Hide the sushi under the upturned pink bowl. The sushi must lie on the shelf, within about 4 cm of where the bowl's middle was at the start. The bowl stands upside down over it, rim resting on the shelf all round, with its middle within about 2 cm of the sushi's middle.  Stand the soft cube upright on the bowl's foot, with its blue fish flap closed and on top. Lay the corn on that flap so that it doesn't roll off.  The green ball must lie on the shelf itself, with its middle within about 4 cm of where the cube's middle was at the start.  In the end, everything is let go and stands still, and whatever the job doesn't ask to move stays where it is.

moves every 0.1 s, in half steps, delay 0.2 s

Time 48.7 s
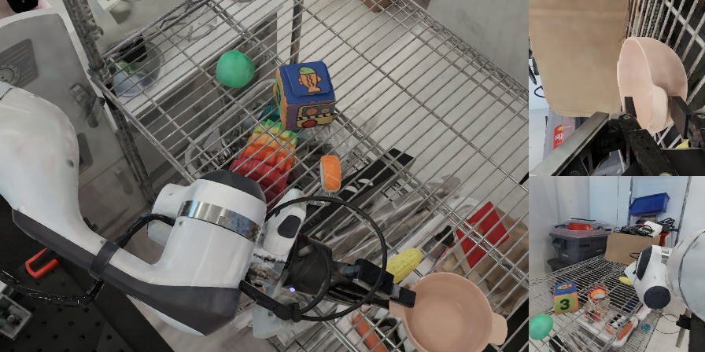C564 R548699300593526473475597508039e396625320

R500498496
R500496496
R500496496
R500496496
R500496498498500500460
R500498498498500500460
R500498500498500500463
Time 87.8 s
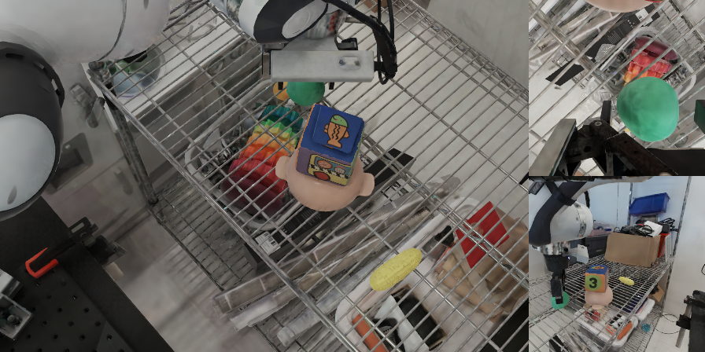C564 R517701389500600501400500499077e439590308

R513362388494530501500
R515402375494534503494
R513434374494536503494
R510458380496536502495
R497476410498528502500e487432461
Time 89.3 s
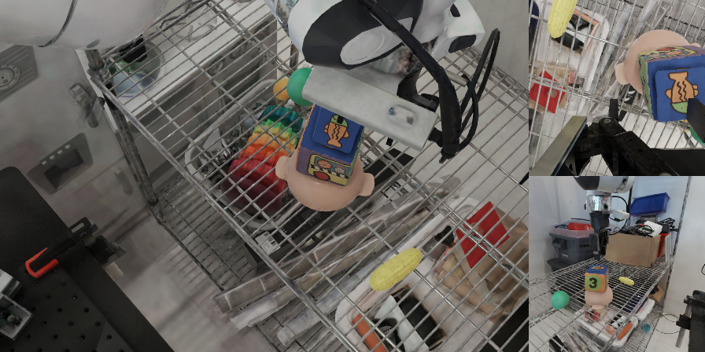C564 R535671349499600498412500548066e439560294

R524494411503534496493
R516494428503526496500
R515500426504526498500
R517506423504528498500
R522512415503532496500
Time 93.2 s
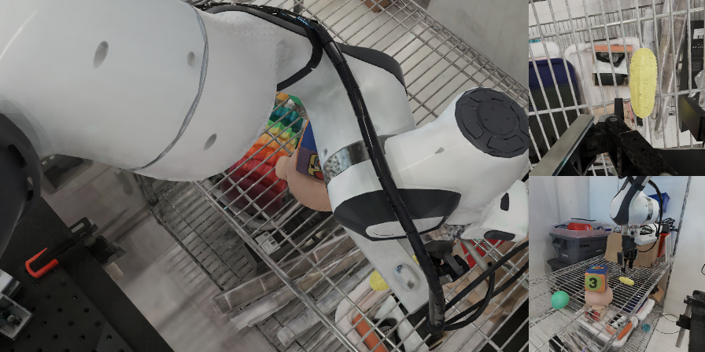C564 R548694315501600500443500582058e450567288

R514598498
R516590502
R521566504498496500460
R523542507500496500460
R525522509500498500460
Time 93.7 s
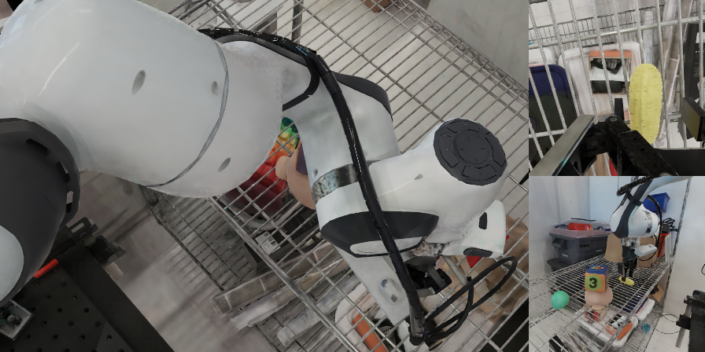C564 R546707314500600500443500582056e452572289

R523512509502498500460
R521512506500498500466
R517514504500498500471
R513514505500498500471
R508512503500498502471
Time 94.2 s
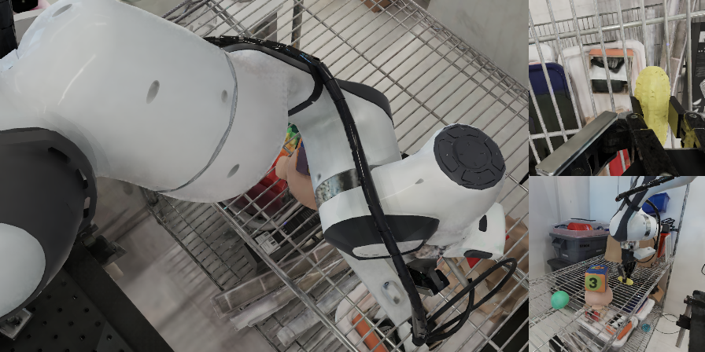C564 R548709314500600500443500582029e454575290

R502512502
R498512498
R496512498
R494512497
R494512497
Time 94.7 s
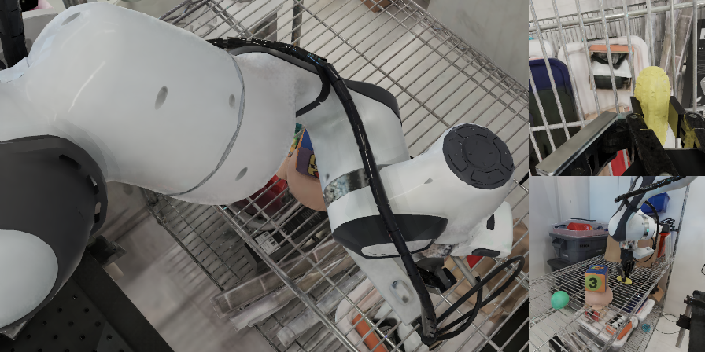C564 R550709315501600500442500581029e455577290

R494512497
R489488495
R487466493
R481428492
R475392489
R475396489
R470414485
R466442482
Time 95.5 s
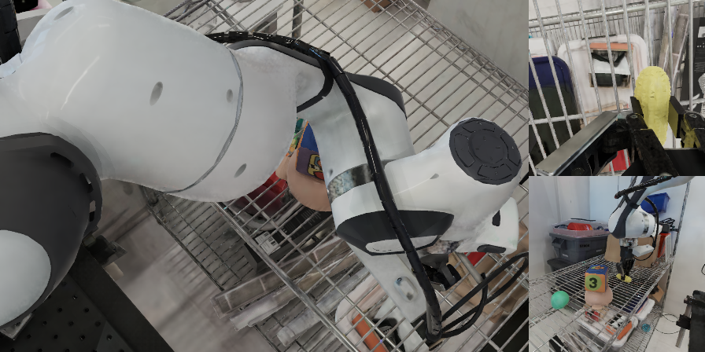C564 R551705316501600501442499582029e454575289

R467464478494500501490
R469474478492500501490
R471474479492500501490
R476474483494500501490
R478480485
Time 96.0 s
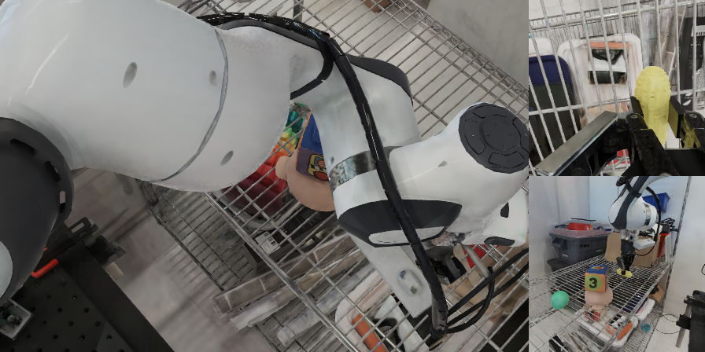C564 R550699316500600502442499582029e452570288

R484492484
R488502487
R495506493
R502508498
R504506503
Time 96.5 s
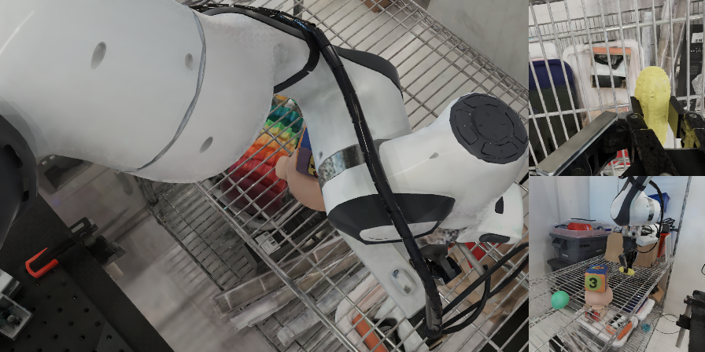C564 R547695314500600500442500581029e449566288

R507504505
R507504505
R507504505
R507504505
R507504505
R507504505
R507504505
R506504503
R506504501
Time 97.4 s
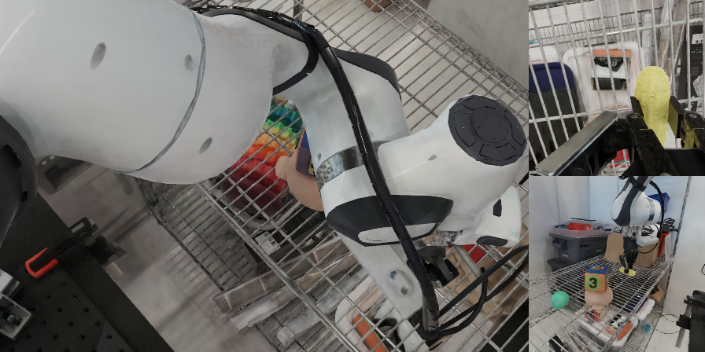C564 R546695313500600500442500582029e449566288

R504504502
R502504500
hold
hold
hold
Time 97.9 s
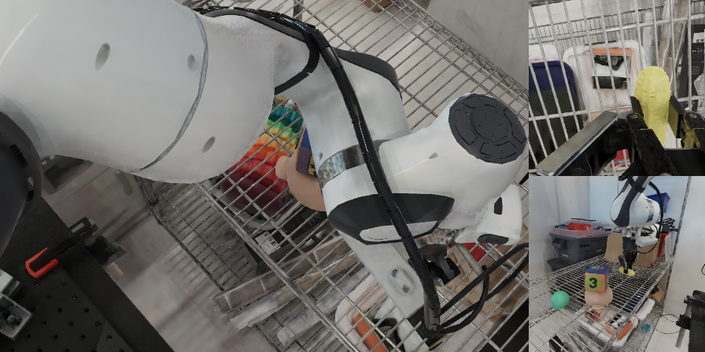C564 R547696314500600499442500582029e450566288

hold
R498468504500498500490
R497438506
R483406528500488500490
R465382546500478502490
R449390564500470502490
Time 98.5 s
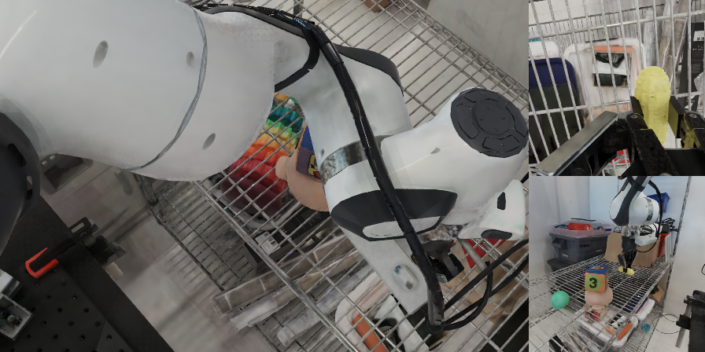C564 R548693315501600499441501581029e449565288

R438412572500466502490
R437438564498466504490
R435458560498462504490
R437468560498460504490
R440470557498462504490
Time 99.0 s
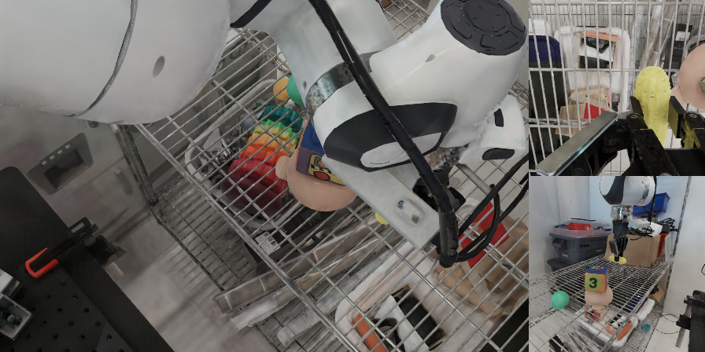C564 R543677329502600500429501571029e443558288

R439468564500460504490
R440464568500460504490
R445464565500462504490
R446464567500460504490
R447466565498460504490e486486498
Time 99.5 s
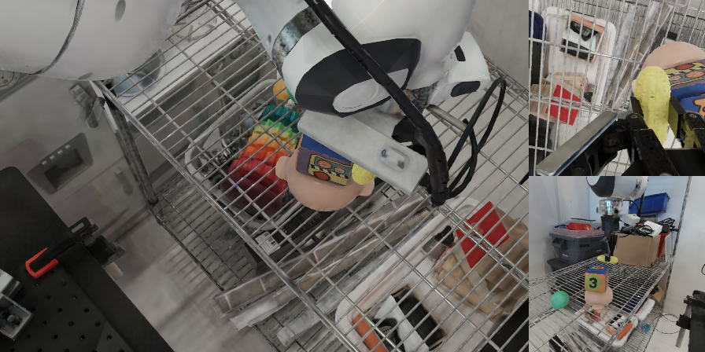C564 R535673342502600500416502554029e438556290

R451470558498464504490
R460476539500472504490
R472496521500480504490
R479510507500484504490
R482520502498486504490
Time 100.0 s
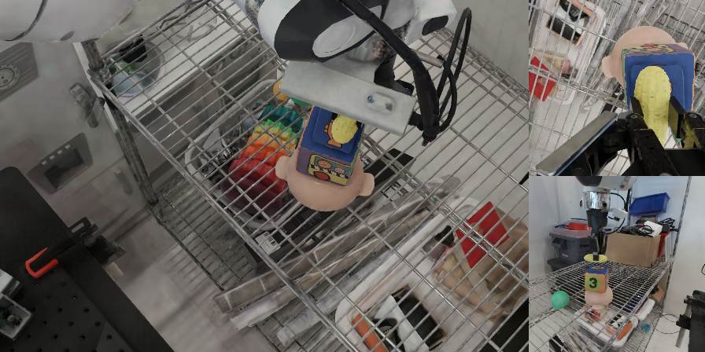C564 R528670354502600500408502539029e436556292

R484522502498488504490
R486524498500490504490
R489524495500492502490
R491522495500492502490
R491522495502492502490
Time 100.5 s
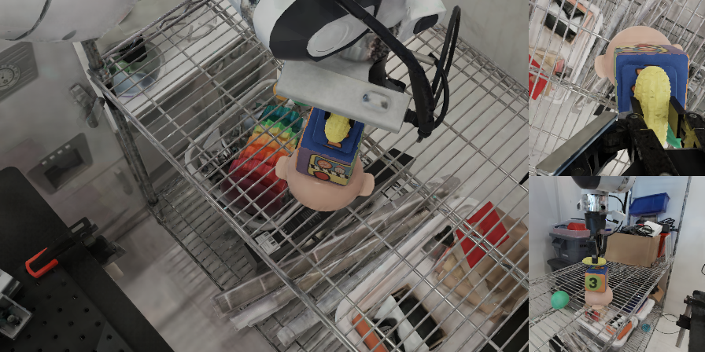C564 R526672355501600499406501535029e436557292

R491522495502492500490
R492520497504494500490
R492516499504494500490
R492512499504494500490
R492508499504494500490
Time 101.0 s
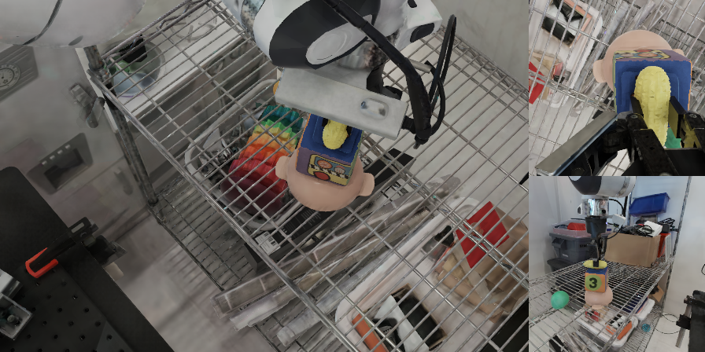C564 R526675355500600498406501535029e437558293

R492508499504494500490
R492508499504494500490
R492508499504494500490
R492506497504494502490
R492504497
R490502497
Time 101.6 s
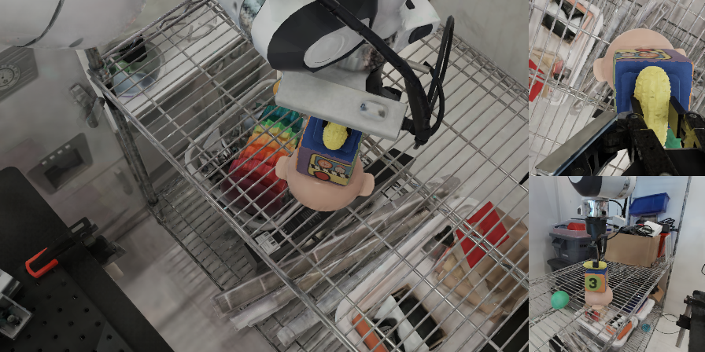C564 R526676355501600499406501533029e437558293

R490502497
R492502497
R492502499
R494502499
R496502500
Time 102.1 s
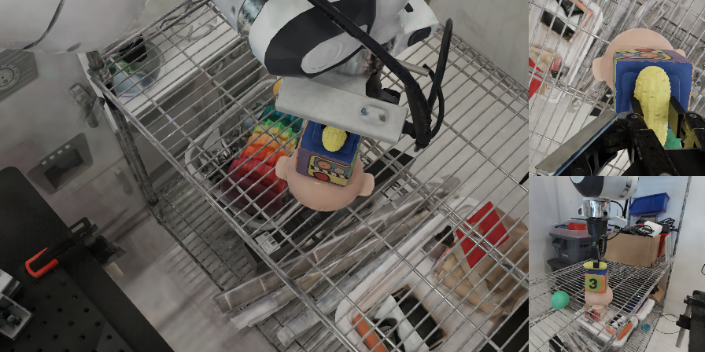C564 R525676355501600500405501532029e437557293

hold
hold
hold
R498500500498500500525
R498500500498500500525
R498500500498500500525
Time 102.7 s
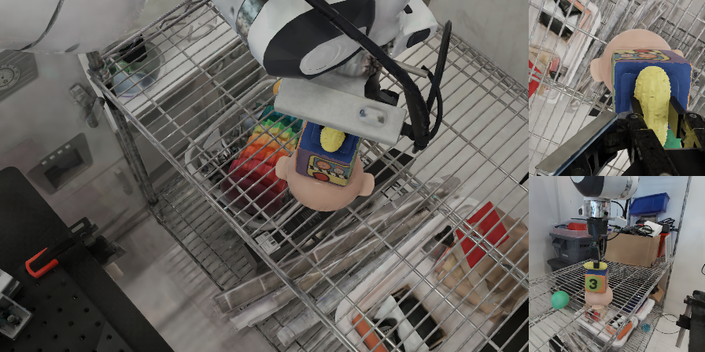C564 R525676355500600501405500532029e437557292

R502498502498500500517
R510490503500502498507
R513490505
R513490505
R510490503
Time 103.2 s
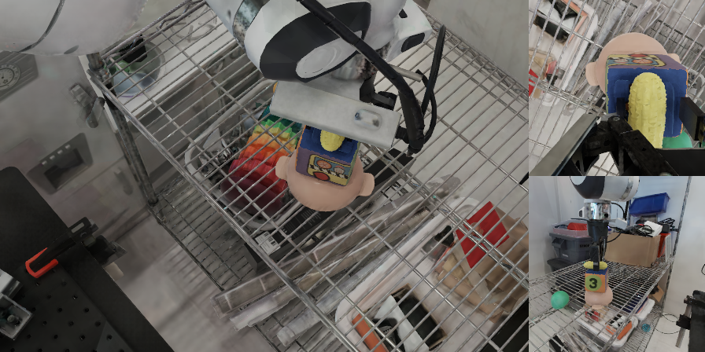C564 R523678354499600500405499532054e437557292

R510492501
R506496499
hold
hold
hold
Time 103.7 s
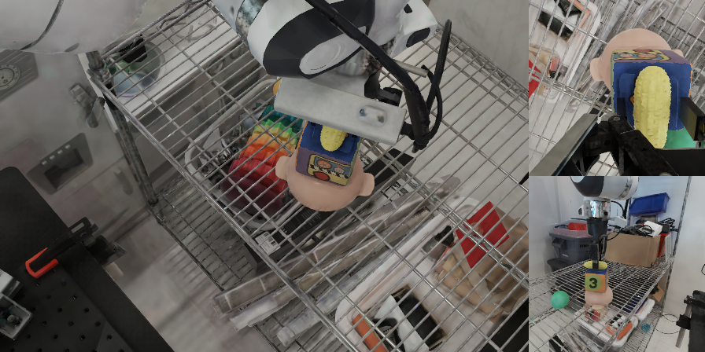C564 R525676355500600501405500532054e437557292

hold
R493486495
R489472491
R489438491
R489406491
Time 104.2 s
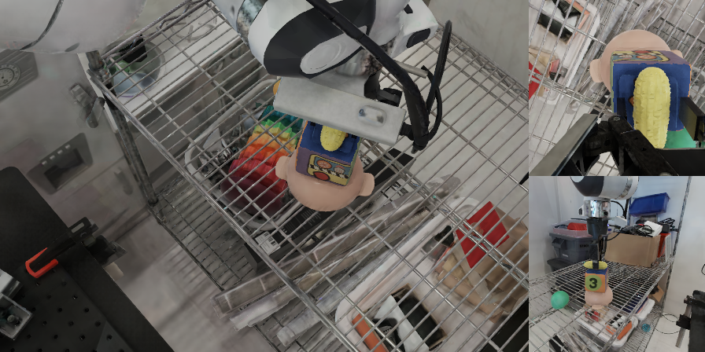C564 R525676354500600500405500533054e437556292

R489376491
R489360491
R491396489
R491440489
R492480487
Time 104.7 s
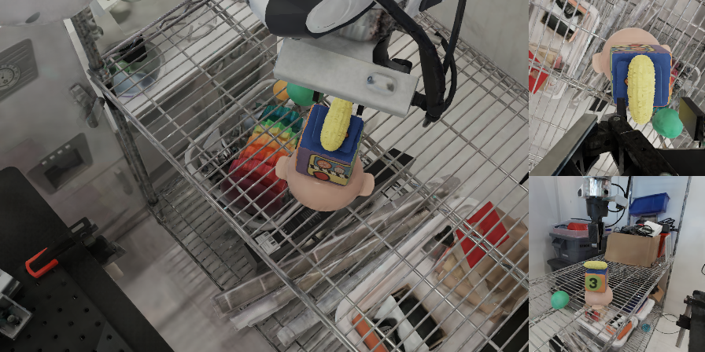C564 R524659355499600501406499533054e434551289

R494502487496498497500
R495508491
R497504494
hold
R504494500
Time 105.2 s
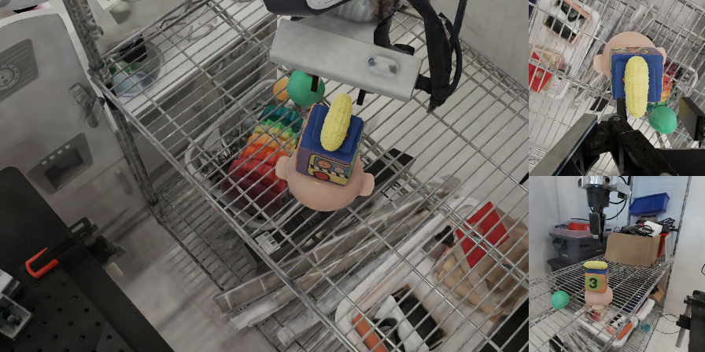C564 R523654353499600500405499532054e432548287

R504494502
R502494502
hold
hold
hold
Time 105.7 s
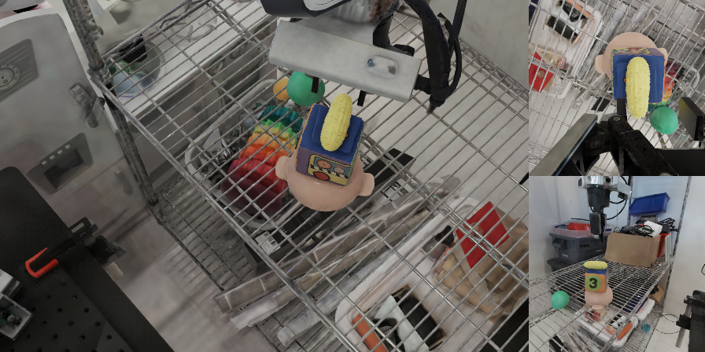C564 R523654353500600500405500532054e431547286

hold
hold
hold
hold
hold
